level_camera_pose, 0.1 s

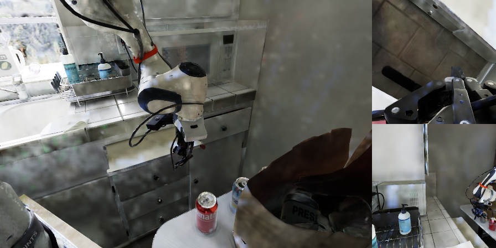R -22 432 538, -10 96 27, 49 -19 85, 0. Camera 576, -2 50 87, 100 3 0
R494608384490596527549481585000

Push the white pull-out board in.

R494616390485593532555481581000
